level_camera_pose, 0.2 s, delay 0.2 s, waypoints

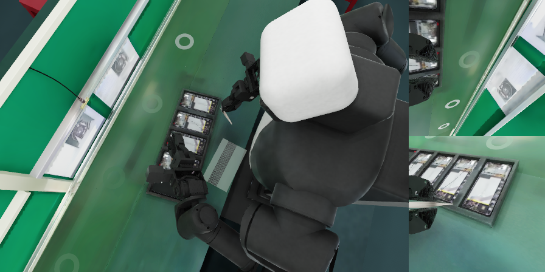R 85 860 348, -48 85 -20, 87 50 5, 8. L -121 797 215, -34 49 80, 40 -70 60, 22. Camera 959, 0 97 26, 100 0 0
R521715337452585480587550505008 L470699304466549580540430560022

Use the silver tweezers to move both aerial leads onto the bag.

R521715337452585480587550505000 L497703319491559580536427558022
